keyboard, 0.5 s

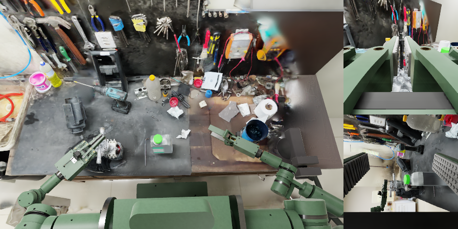R 165 994 312, -82 21 52, 26 97 1, 85. L -327 1016 284, 68 1 73, 73 0 -68, 8. Camera 1296, -1 93 36, 100 1 0

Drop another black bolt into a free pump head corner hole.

L> f1 z15
